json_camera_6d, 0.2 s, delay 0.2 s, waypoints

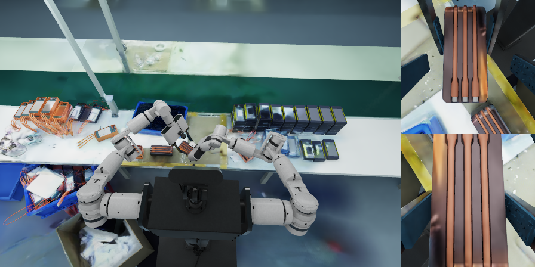R -56 112 1371, -41 19 89, 57 -71 42, 67. L -92 72 1340, 40 70 60, -58 69 -42, 94. Camera 1349, 0 -51 -86
{"right": {"position": [-0.056, 0.112, 1.371], "rotation": [-0.710, -0.682, -0.177, 0.574, -0.705, 0.416], "gripper": 0.067}, "left": {"position": [-0.092, 0.072, 1.340], "rotation": [0.708, 0.181, -0.682, -0.584, 0.693, -0.422], "gripper": 0.094}}

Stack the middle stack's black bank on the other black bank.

{"right": {"position": [-0.055, 0.095, 1.324], "rotation": [-0.704, -0.689, -0.175, 0.582, -0.700, 0.414], "gripper": 0.027}, "left": {"position": [-0.092, 0.072, 1.340], "rotation": [0.708, 0.182, -0.683, -0.584, 0.694, -0.421], "gripper": 0.094}}
